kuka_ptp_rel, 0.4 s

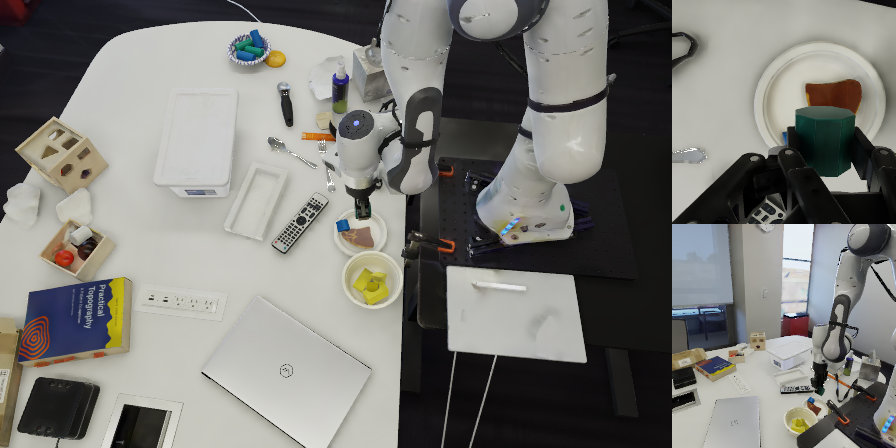R joints -5 24 -1 -157 -24 176 7, 340 -6 124, -9 -2 -100, -19 98 -1, 40. Camera 357 577 1176, 4 -45 -89, -100 -10 1

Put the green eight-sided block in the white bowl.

PTP_REL {A1 0.11, A2 0.05, A3 -0.08, A4 -0.02, A5 0.24, A6 0.08, A7 -0.24}
GRIP(19.2)
